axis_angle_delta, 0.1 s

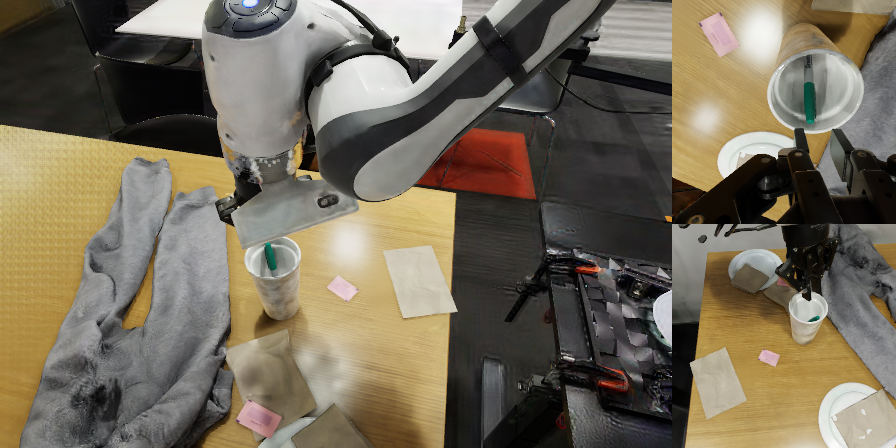R 667 56 211, 15 -20 -97, 79 62 0, 24. Camera 472 428 646, 17 -67 -73, -97 -24 -1

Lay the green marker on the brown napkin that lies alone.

position: 0.1 0.2 -2.2; rotation: 0.02 -0.05 -1.00 1.0; gripper: 2.4
